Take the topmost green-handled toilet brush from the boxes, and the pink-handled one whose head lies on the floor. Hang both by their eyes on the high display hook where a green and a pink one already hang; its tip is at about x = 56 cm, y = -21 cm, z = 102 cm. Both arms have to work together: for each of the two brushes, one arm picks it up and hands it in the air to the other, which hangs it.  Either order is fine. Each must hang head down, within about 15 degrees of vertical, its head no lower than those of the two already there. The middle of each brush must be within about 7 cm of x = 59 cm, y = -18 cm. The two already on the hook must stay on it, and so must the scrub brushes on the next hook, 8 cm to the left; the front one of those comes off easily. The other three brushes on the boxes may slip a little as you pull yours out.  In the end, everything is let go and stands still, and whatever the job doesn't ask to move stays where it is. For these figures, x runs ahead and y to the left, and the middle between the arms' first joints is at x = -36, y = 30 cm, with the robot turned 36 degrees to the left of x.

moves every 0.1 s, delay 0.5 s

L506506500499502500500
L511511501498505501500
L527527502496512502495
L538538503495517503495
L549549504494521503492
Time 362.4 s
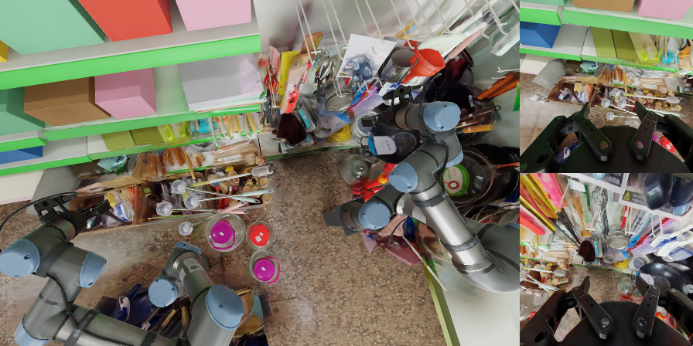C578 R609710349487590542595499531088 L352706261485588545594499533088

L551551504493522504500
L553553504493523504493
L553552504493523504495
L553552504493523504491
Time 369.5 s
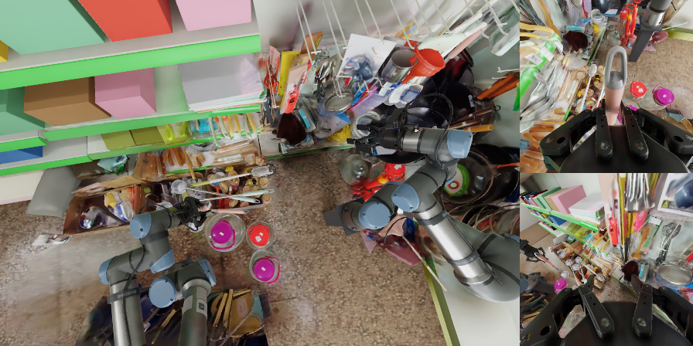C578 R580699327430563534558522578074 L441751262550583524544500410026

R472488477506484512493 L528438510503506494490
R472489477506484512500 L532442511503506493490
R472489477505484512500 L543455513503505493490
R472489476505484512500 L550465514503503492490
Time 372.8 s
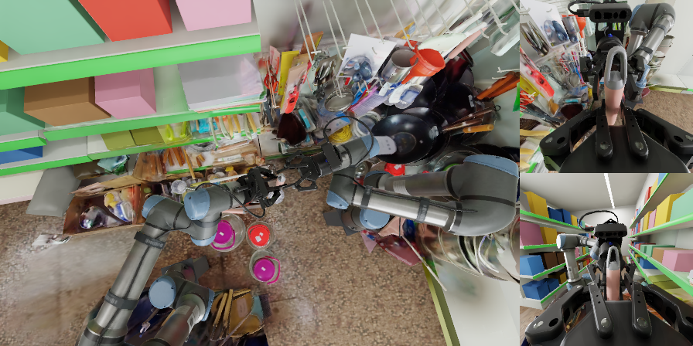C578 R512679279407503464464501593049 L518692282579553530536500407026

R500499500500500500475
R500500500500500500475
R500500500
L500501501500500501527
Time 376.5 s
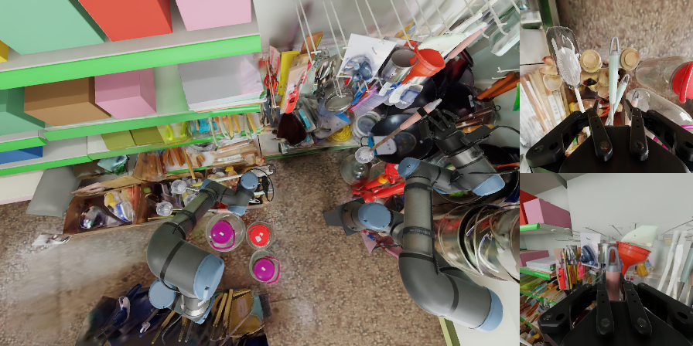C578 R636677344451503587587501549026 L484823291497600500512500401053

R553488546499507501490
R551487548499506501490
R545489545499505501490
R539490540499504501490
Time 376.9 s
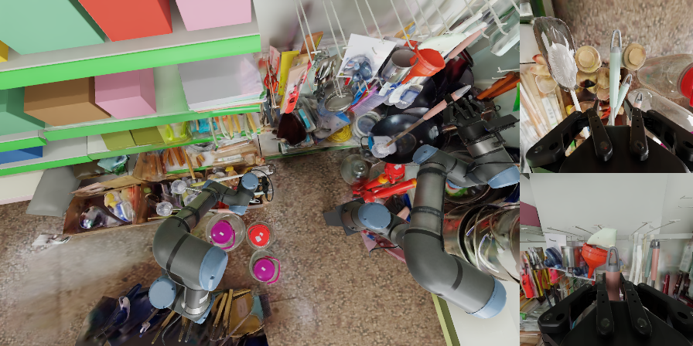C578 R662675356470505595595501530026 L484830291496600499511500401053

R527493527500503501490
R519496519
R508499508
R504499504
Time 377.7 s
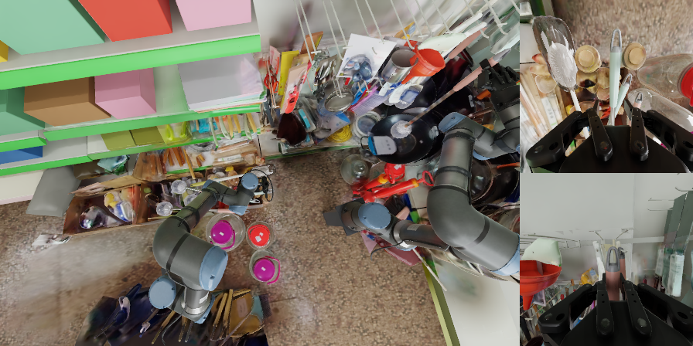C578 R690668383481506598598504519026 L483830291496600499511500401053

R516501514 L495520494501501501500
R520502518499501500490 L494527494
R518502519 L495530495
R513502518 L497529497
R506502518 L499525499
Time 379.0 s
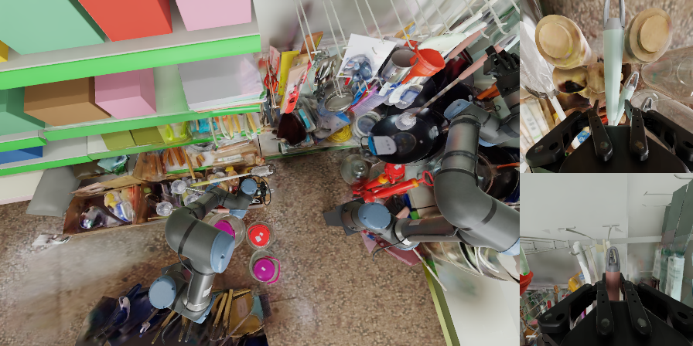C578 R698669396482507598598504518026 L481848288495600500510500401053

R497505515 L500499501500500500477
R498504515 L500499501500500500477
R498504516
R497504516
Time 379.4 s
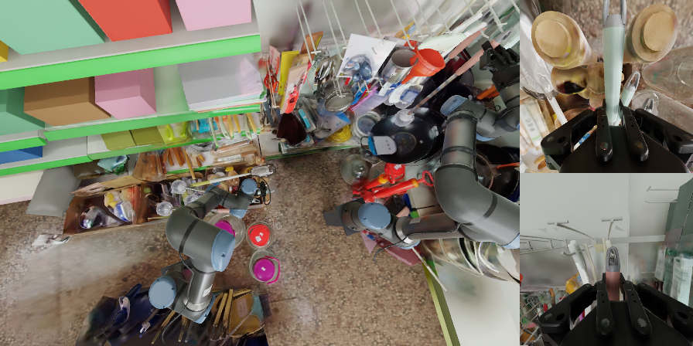C578 R697670402482507598598504518026 L481849289495600500510500401023

R497504516
R497503512
R498502510
R499501505
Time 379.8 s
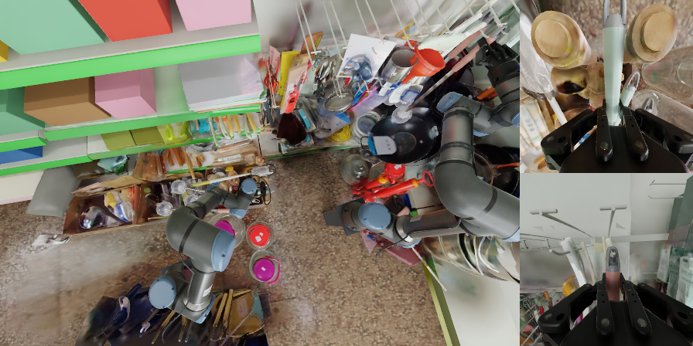C578 R696672407482507598598504518026 L481849289495600499510500401023

R500501503
hold
hold
R500502500
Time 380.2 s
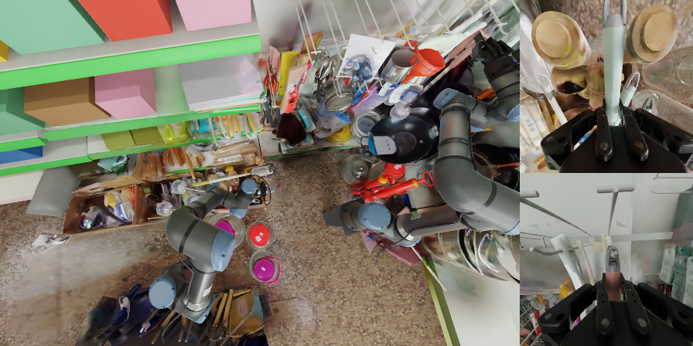C578 R695673412482507598598504518026 L481849289495600499510500401023

R500503500
R500503500500500500527
R500502500500500500527
R500501500500500500527
R500501500500500500521
R501501494500500500508
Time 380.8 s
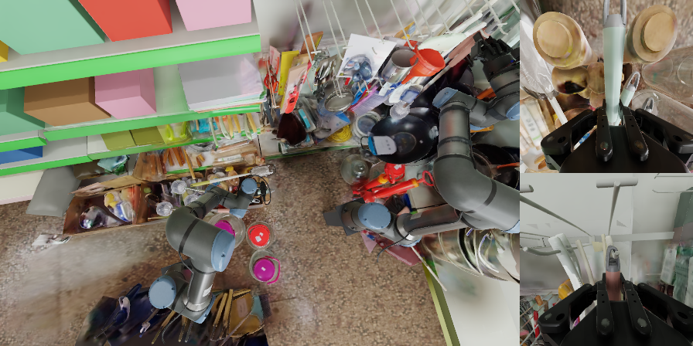C578 R695674413482507598598504518026 L481848289495600499510500401023

R502501487
R506500470 L499495500501500499490
R508498456 L498491499501500497490
R508498446 L492474498501500492490
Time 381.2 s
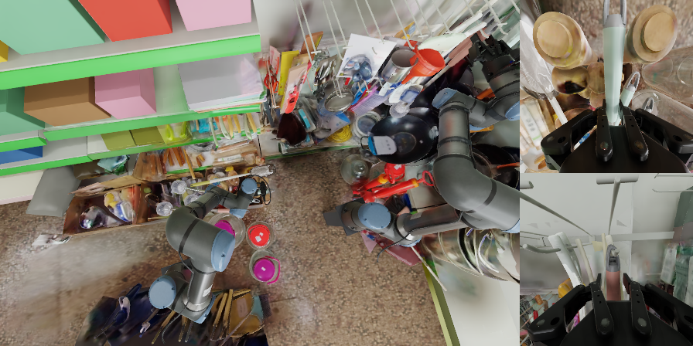C578 R695674413482506598598503518049 L481848289495600499510500401023

R506498443 L488462498501500487490
R498499443501499500500 L480445498502500482490
R491500444 L476440497502500480490
R476502447502497499500 L468435496502500479490
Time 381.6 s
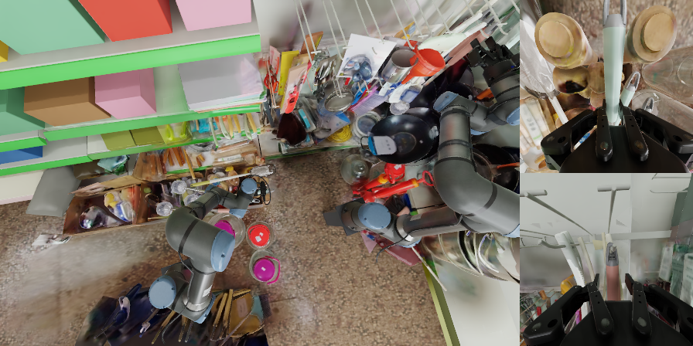C578 R696675409482507598598504518053 L481848289495600500510500401023

R467504448502497499500 L465437496502500478490
R454506450503496499500 L460439495502500478490
R448506450503496499500 L457441495502500478490
R441506454503494499500 L454443495502500479490
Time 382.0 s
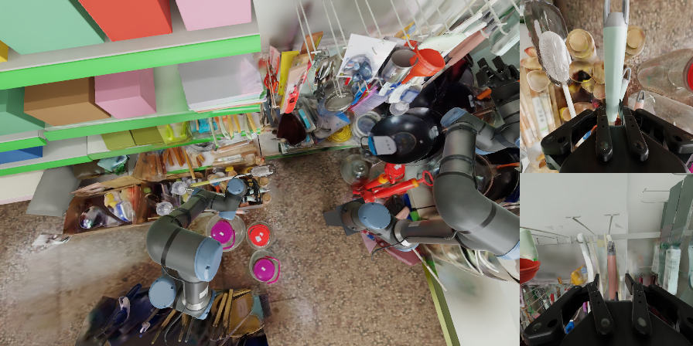C578 R698675389482506598598504518053 L477836288509600501511500401023

R439505456503493499500 L453444495502500479490
R435504463503490499500 L461442495502500481490
R433502467502488499500 L468439496502500483490
R430501474501485500500 L481432498502500487490
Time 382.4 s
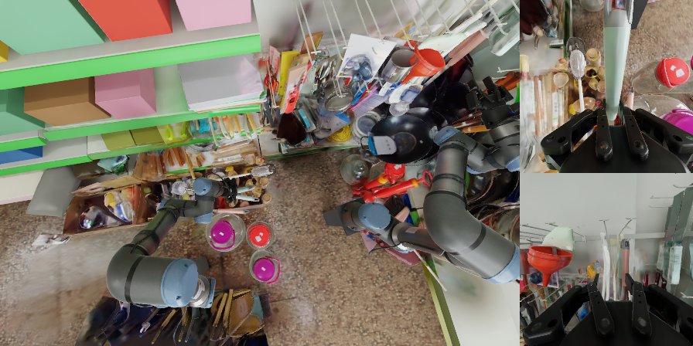C578 R685677368478504597597503522053 L462810287539592504511500401023

R428501477501484500500 L488428500502500490490
R426500481501482500500 L499425501501499493490
R426500481500482500500 L504426502501499493490
R426499481500481500500 L513427504501497494490
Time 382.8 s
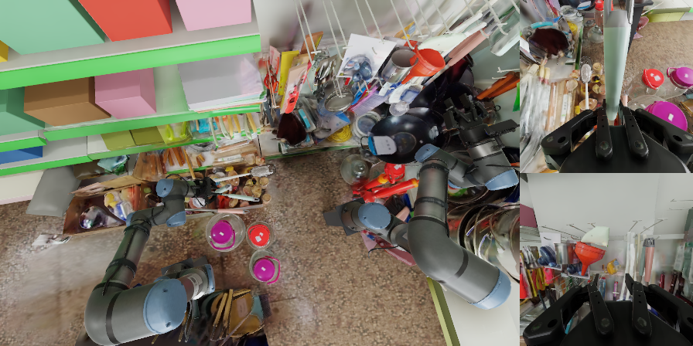C578 R663679353468501595595501532053 L446789285561579506511500401023

R426500481500481500500 L518428506501497494490
R428500479500480500500 L526431507500496494490
R430500477500480500500 L529433508501496493490
R433499473500478500500 L538441505501495492490
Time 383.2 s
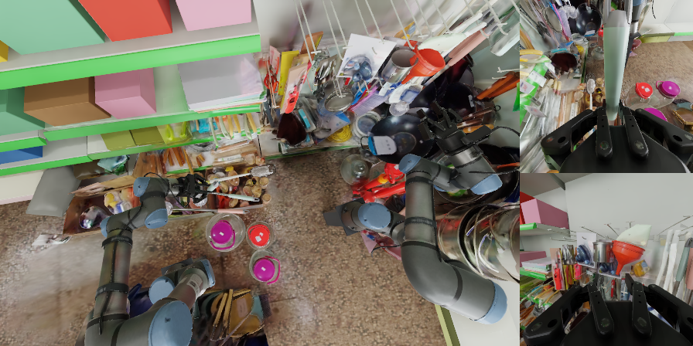C578 R637680345449500586586500551053 L443763285570571508511500401023

R435499471500476500500 L544448503502495492490
R439500468500474500500 L557461498502495490490
R440500466500473500500 L564469495503495489490
R441499464500472500500 L572477491503494487490
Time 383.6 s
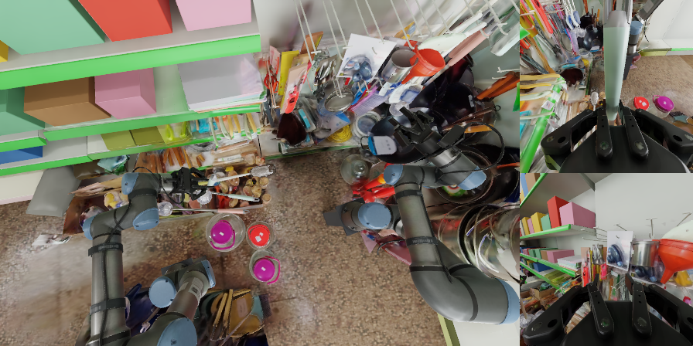C578 R610680338430500571571500570053 L449737287575565512515500401023

R441499462500472500500 L573479490503494487490
R442499460501472500500 L575481489503494487490
R443499458501472500500 L575482489502494487490
R443499455500472500500 L572483490502494488490
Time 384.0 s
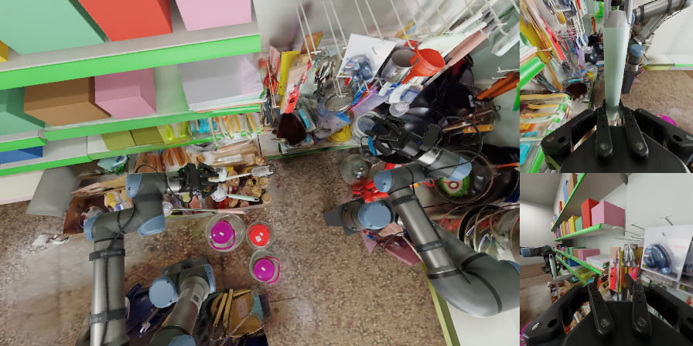C578 R587680327412500547547500588053 L466719288581556519522501402023

R444499453500472500500 L569484491502495488490
R446499453500473500500 L551489493502497492490
R449499455500474500500 L535493495501498494490
R463500467500481500500 L514497498
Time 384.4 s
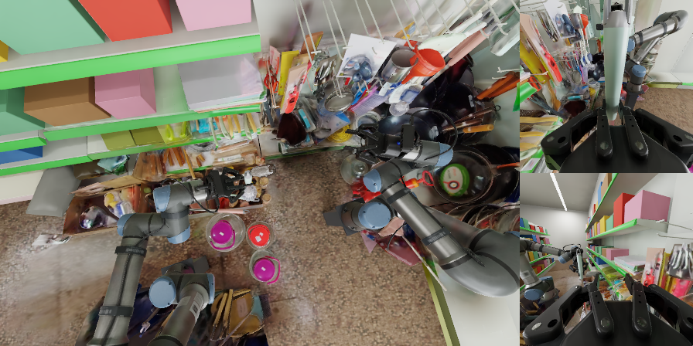C578 R565680313401500513513500599053 L493710285587542528530502404023

R475500478500488500500 L507499500
R490499491500495501500 L500501500
R495499495
hold
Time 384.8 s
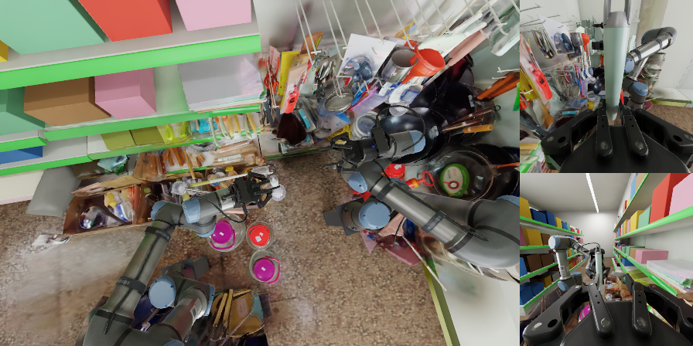C578 R545679297402500478478500598053 L515705282590529534535500406023

hold
hold
R492499497501500498500
R484499493502500497500
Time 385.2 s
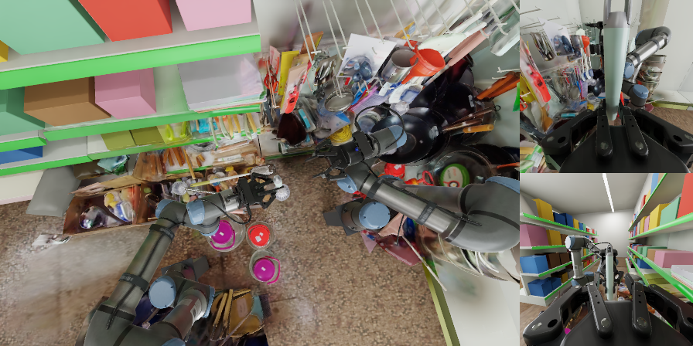C578 R537680289407500464464500593053 L517704281590528534536500407023

R469498487503500494500
R460497484503500493500
R455497482503500493500
R457498482503500493500
R462500484503500495500
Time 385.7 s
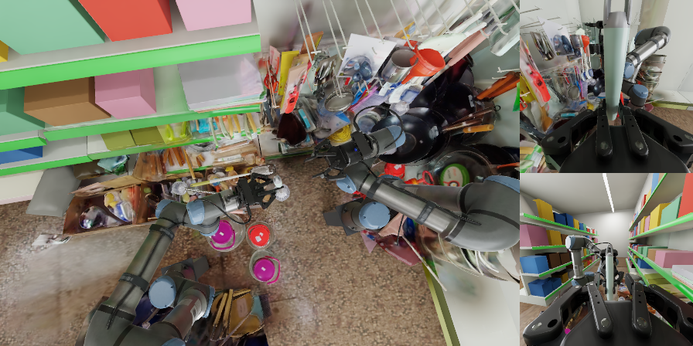C578 R535680288407501464464501593053 L517704281590528534536500407023

R466501486502500497500
R476502491
R483502493
R492501497500500500460
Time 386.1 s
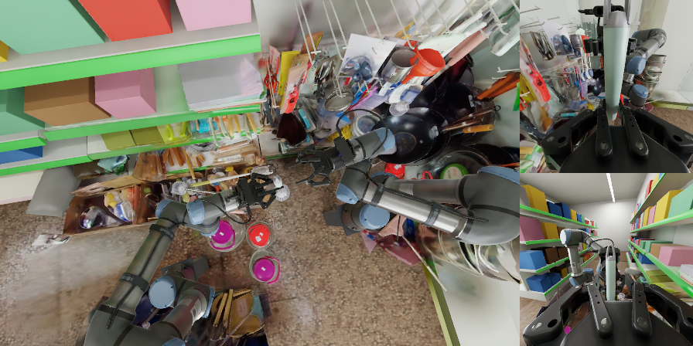C578 R521679283407510464464500593053 L517704281590528534536500407023

R496500499500500500460
R499499500500500500460
R499500500500500500462
R500500500500500500474
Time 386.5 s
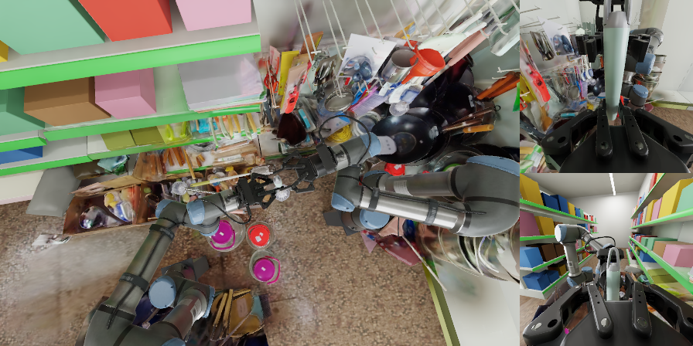C578 R510680278408514464464500593053 L517704281590528534536500407023

R500500500500500500474
R500500500500500500474
hold
L500500501500500500530
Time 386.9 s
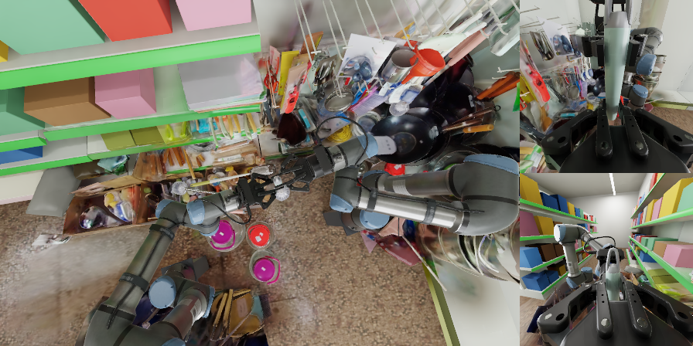C578 R508680278408514465464500593027 L517704281590528534536500407023

L500500500500500500530
L500500500500500500530
L500499500500500500520
R506499503500502500490 L495498498500500500507
R511499507500503501490 L490496496
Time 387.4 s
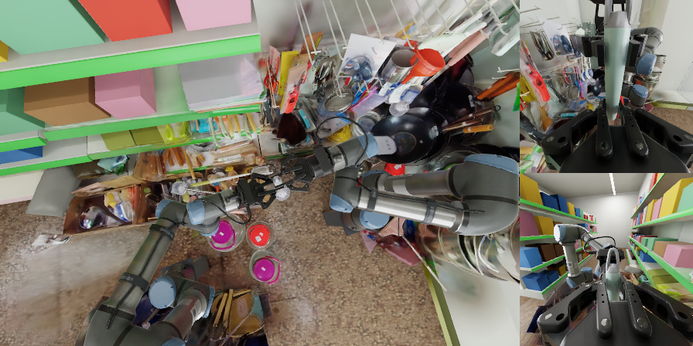C578 R508680278408514465464500593027 L517704281590528534536500407023

R527500516499507502490 L475492490
R537500523499510504490 L465489486
R553499531499514505490 L456486482
R558499535500516505490 L455485482
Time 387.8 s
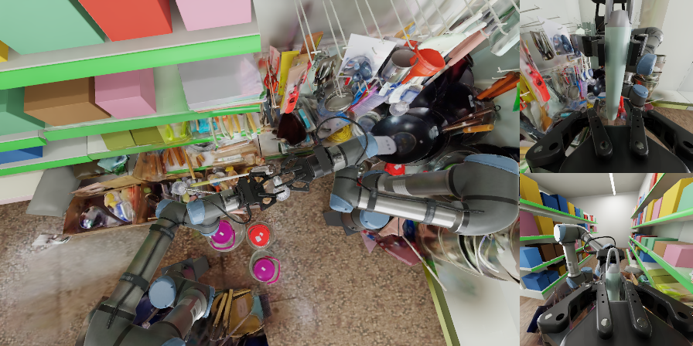C578 R508680278408514465464500593027 L517705281590528534536500407053

R564499538499518505490 L455485482
R563499538499518505490 L456486483
R564499538499519505490 L468490487
R563499538500519504490 L479493491
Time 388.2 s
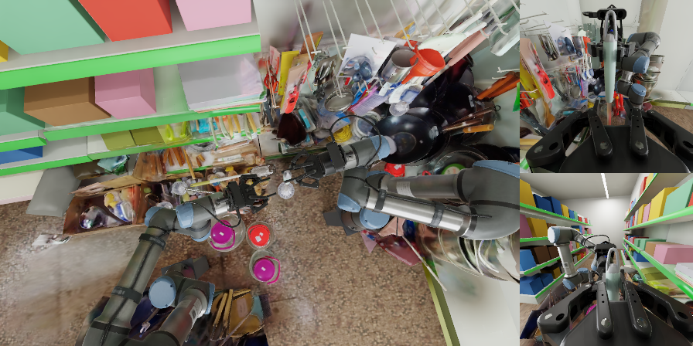C578 R518680284404511473473500596027 L508702278590528534536499407053

R564499537500521503490 L492497496
R564499538500521503490 L497499498
R564499537500523502490
R564499538500524501490
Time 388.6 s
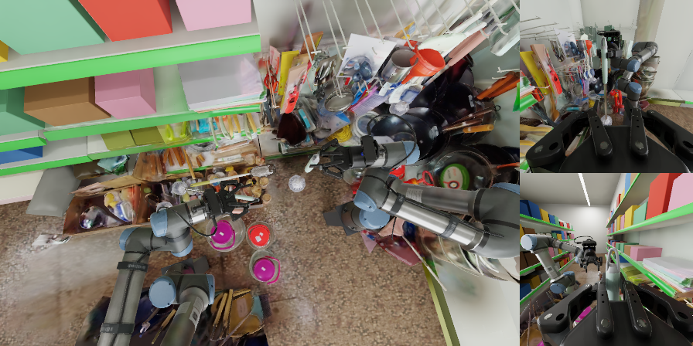C578 R541679297400505495495500600027 L492697272590528534536500407053

R564499536500525500490
R565499536500525500490
R566499534500524500490
R567498533500524500490
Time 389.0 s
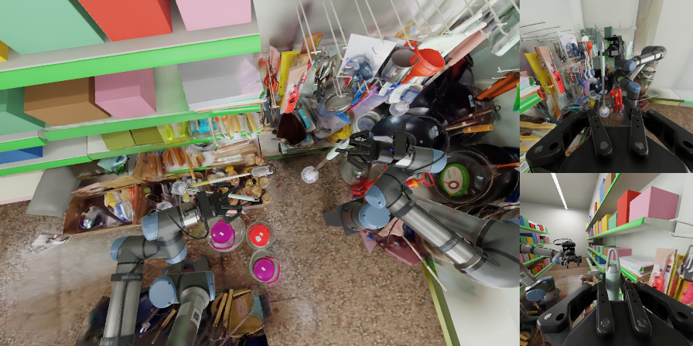C578 R564679311402501521521500598027 L488695270590528534536500407053

R568498531499523500490
R568498529499522500490
R570498526499521499490
R570499524499521499490
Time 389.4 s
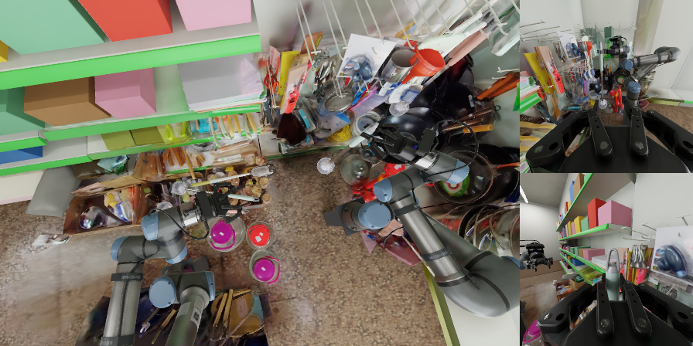C578 R587679325413500550550500587027 L488696270590528534536500407053

R571498523499521499490
R571498523499520499490
R571497524499518498490
R570496525499517498490
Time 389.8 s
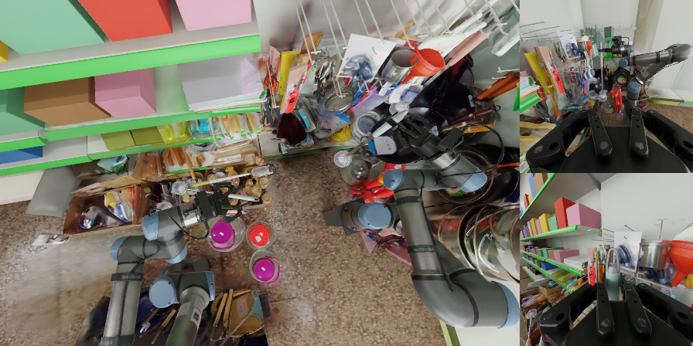C578 R612678336431501572572501569027 L488696270590528534536500407053

R566494529499515499490
R563493532499514499490
R560491537499511498490
R558490540499510497490
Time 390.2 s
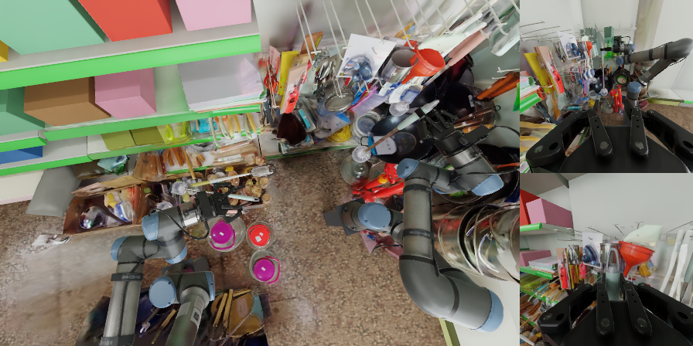C578 R637677344452503588588501548027 L488696270590528534536500407053

R555487545499508497490
R553487547498507497490
R546487544499505498490
R540489539499504498490
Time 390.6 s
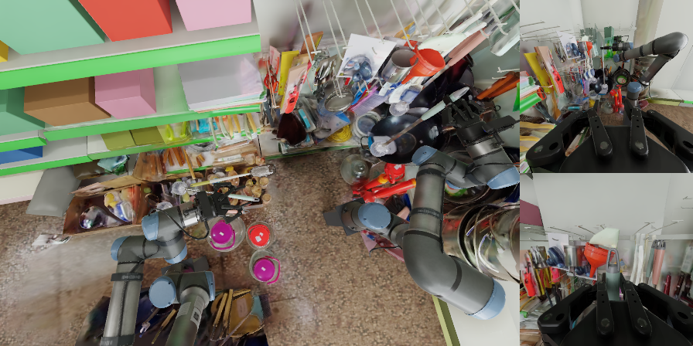C578 R661675355469505595595500531027 L488696270590528534536500407053

R528492527
R520494519
R509498508
R504499504
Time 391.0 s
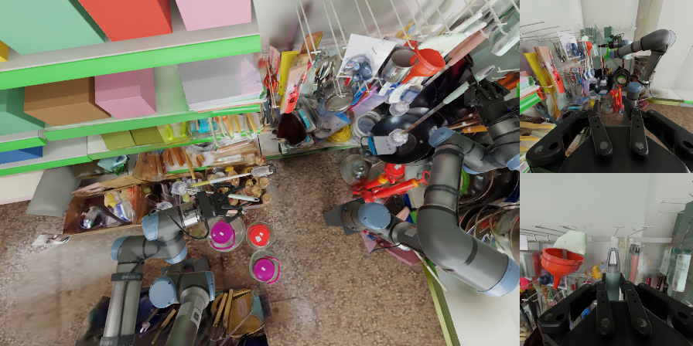C578 R681671371479508597598497522027 L488696270590528534536500407053

hold
hold
R504501503
R508501507500501499490
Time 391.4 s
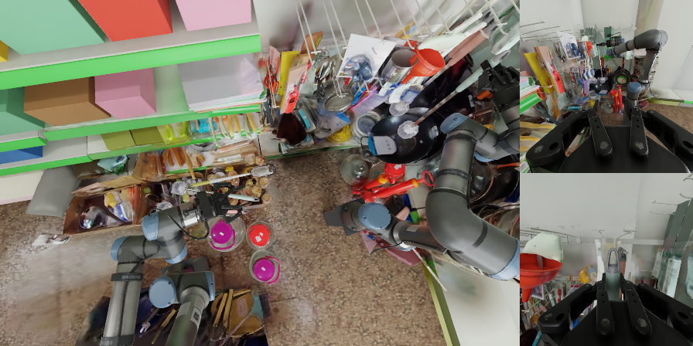C578 R690668381481509598598495519027 L488696270590528534536500407053

R516501514
R520501518
R520502520
R516502519
R509501518
R503500518
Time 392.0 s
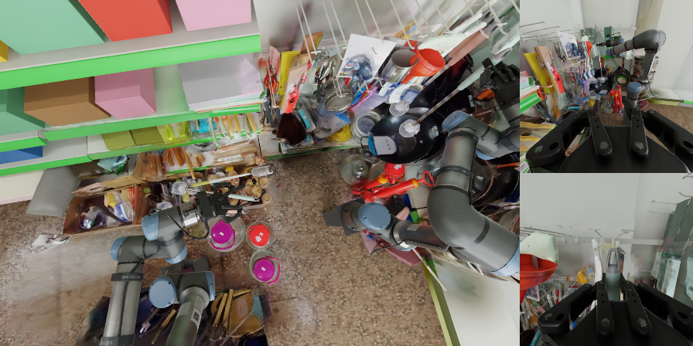C578 R693668383482509598598495519027 L488696270590528534536500407053

R498500517
R497501518
R497502517
R497503517
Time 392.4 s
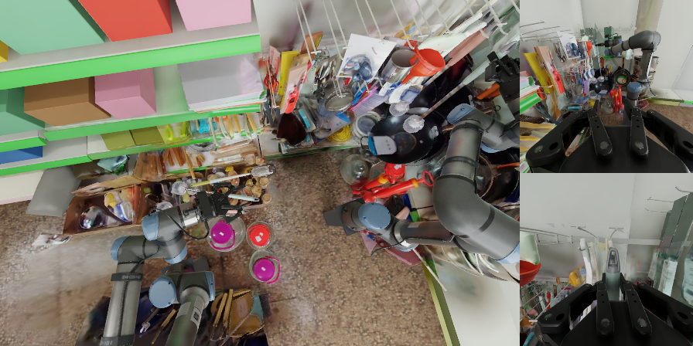C578 R699669389482509598598495518027 L488696270590528534536500407053

R497504515
R497505515
R497506514
R498507514
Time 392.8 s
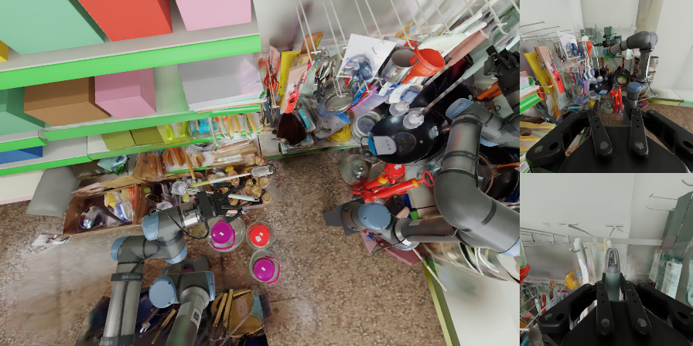C578 R699669396482509598598495518027 L488696270590528534536500407053

R498506511
R499504508
R499502504
R500501502
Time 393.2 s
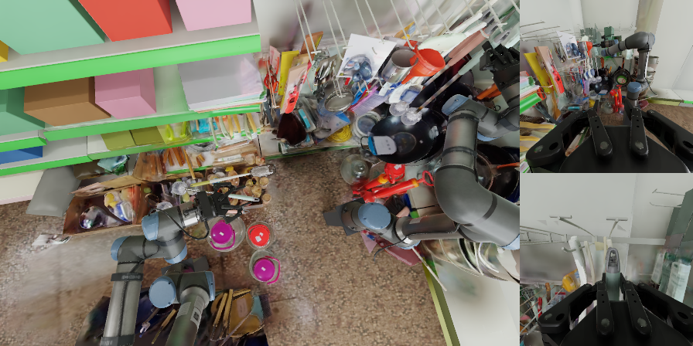C578 R698671402482509598598495518027 L488696270590528534536500407053

hold
hold
hold
hold
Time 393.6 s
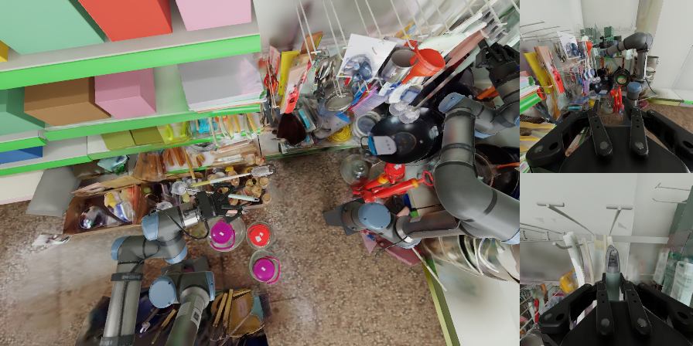C578 R697673405482509598598495518027 L488696270590528534536500407053

R500502500
R500505500
R500505500500501500526
R500503500499501500526
R500503500499500500526
R499501499499500500520
R500499493500500500508
R502500489
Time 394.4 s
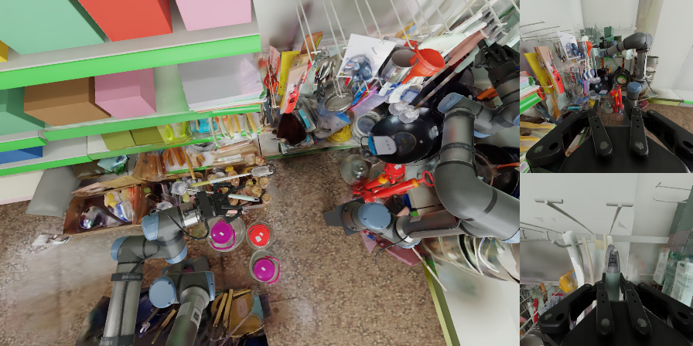C578 R697673406482509598598494518027 L488696270590528534536500407053

R505499473
R507499462
R509499449
R509499448
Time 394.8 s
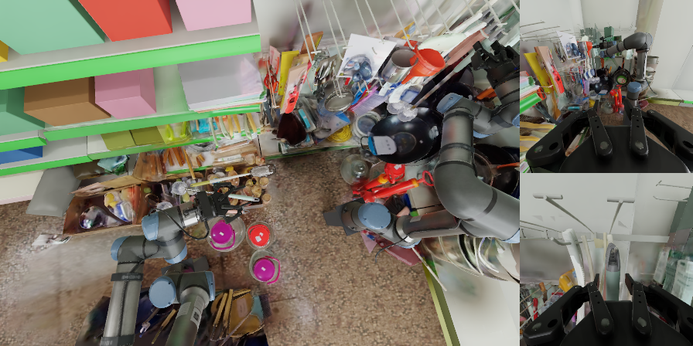C578 R697674406483509598598494518053 L488696270590528534536500407053

R509499448
R509499451
R506500464
R504500476
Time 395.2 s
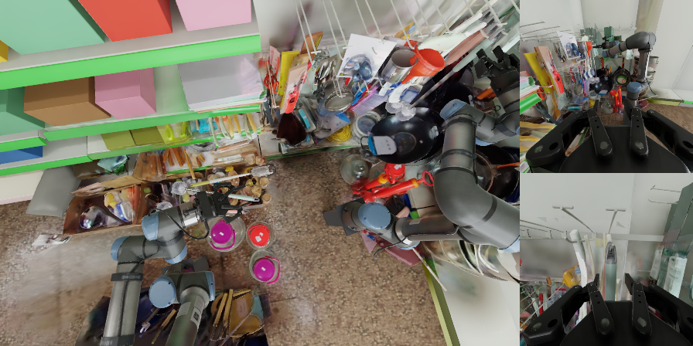C578 R699674398483509598598495517053 L488696270590528534536500407053

R501500490
R501500495
hold
hold
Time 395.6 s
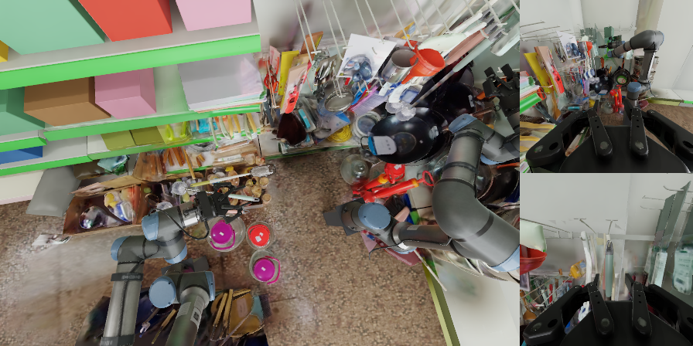C578 R702674378483509598598495517053 L488696270590528534536500407053

hold
hold
hold
hold
